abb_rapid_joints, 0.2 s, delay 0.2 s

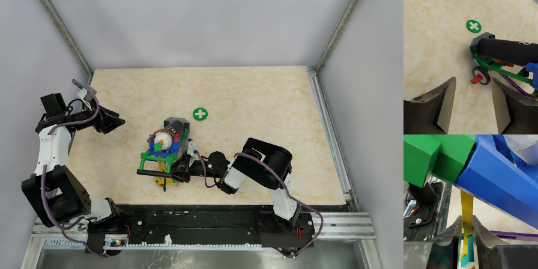R joints 59 114 32 87 -29 14, 160 117 117, 6 99 9, 97 -4 -23, 12. L joints 24 78 61 -36 70 34, 327 284 220, 57 -77 -28, -71 -64 30, 49. Camera -158 -46 946, 49 4 -87, 1 -100 -4
T_ROB_R: MoveAbsJ [59.1,113.6,32.0,86.6,-28.6,14.4], vmax, fine, tool0;
T_ROB_R: g_MoveTo 11.9;
T_ROB_L: MoveAbsJ [24.5,78.3,60.8,-36.1,70.4,34.0], vmax, fine, tool0;
T_ROB_L: g_MoveTo 49.5;

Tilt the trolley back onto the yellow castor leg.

T_ROB_R: MoveAbsJ [67.7,116.0,38.1,81.0,-3.7,11.7], vmax, fine, tool0;
T_ROB_R: g_MoveTo 0.0;
T_ROB_L: g_MoveTo 49.8;
